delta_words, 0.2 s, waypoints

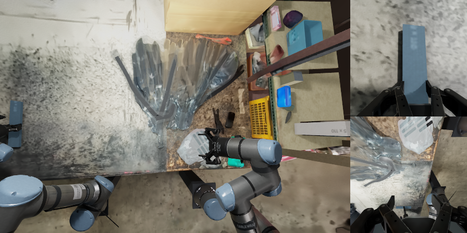R 223 774 -69, -50 87 0, 0 0 -100, 87. L -773 1176 21, -1 97 25, 100 1 2, 50. Camera 1197, 15 99 7, 99 -15 0

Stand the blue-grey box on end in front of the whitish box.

R left 1 near 1 tipaway 0 close 1 L left 1 up 20 away 1 tipaway 1 close 40
